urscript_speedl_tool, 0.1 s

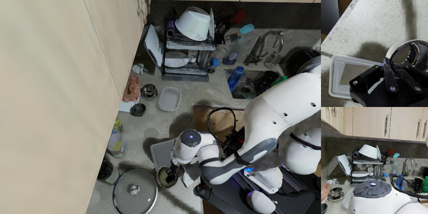R 73 781 178, -9 99 -8, -79 -12 -60, 4. Camera 844, 0 79 61, 100 0 0

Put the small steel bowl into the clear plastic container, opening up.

speedl(in_tool([-0.169, -0.156, -0.036, 0.00, 0.00, -0.13]), a=5)
rq_move(254)
